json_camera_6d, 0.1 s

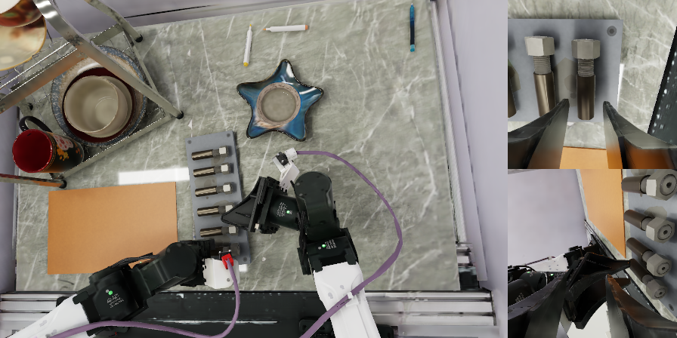R -39 92 582, -85 -18 49, 45 23 87, 44. L -99 194 654, 63 0 77, 14 98 -11, 38. Camera 707, -14 -10 -98
{"right": {"position": [-0.039, 0.092, 0.582], "rotation": [0.269, -0.957, 0.113, 0.446, 0.228, 0.865], "gripper": 0.044}, "left": {"position": [-0.099, 0.194, 0.654], "rotation": [0.763, -0.176, -0.622, 0.135, 0.984, -0.113], "gripper": 0.038}}

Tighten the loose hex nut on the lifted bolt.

{"right": {"position": [-0.039, 0.092, 0.582], "rotation": [0.269, -0.957, 0.113, 0.446, 0.227, 0.865], "gripper": 0.044}, "left": {"position": [-0.114, 0.192, 0.615], "rotation": [0.768, -0.173, -0.617, 0.132, 0.985, -0.111], "gripper": 0.038}}
